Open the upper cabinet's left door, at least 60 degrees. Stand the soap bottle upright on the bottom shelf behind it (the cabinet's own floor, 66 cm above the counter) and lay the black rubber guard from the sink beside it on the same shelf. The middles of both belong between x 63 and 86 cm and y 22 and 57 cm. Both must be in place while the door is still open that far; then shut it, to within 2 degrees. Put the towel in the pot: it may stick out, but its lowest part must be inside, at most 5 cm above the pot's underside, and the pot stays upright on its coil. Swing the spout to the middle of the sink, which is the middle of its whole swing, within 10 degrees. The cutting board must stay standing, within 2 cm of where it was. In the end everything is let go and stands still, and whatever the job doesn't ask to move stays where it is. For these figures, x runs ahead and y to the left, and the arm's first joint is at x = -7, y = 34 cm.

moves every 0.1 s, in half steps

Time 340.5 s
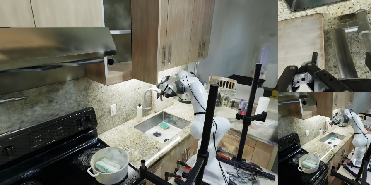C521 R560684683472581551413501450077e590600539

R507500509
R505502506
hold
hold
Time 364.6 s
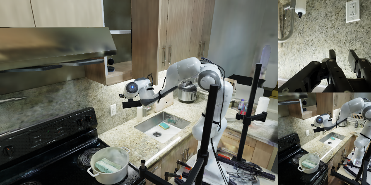C521 R480632565486552584402504482027e596564472

R545652581507514509500
R553644593503512508500
R559638598501508506500
R566628607499506506500
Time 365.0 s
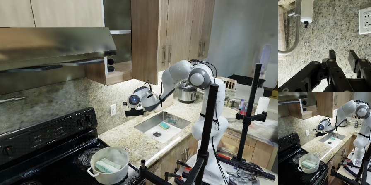C521 R487657580490549587401503487027e589567486

R569622611497502506500
R573614617495498507500
R576606618492496505500
R572600623492494505500
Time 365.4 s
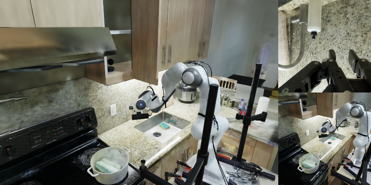C521 R498674599489550586401503485027e587571499

R566598625492494505500
R559600628495494507506
R551604629499494508506
R539608630505496508515
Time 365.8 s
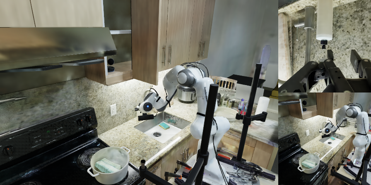C521 R508687619486549586402503482035e586579514

R527612634509498509511
R507612636523502511528
R490610640536506512520
R471612640546508515540
